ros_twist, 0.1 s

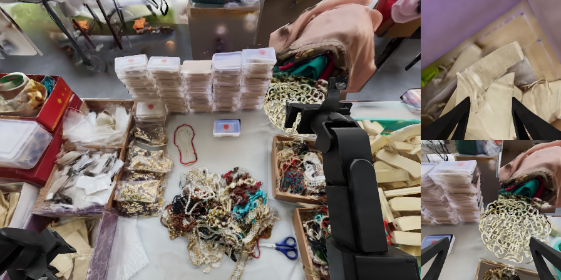R 549 -231 252, 91 1 -42, 1 -100 0, 99. L 185 425 61, -14 -21 -97, -84 54 0, 50. Base. Camera 213 25 648, 50 1 -87, 0 -100 -1

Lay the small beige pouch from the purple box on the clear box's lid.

right_twist: {linear: {x: 0.000, y: 0.000, z: 0.000}, angular: {x: 0.00, y: 0.00, z: 0.00}}
right_gripper: {position: 0.099}
left_twist: {linear: {x: -0.015, y: 0.002, z: 0.156}, angular: {x: 0.00, y: 0.04, z: -0.01}}
left_gripper: {position: 0.009}
cmd_vel: {linear: {x: 0.000, y: 0.000}, angular: {z: 0.00}}
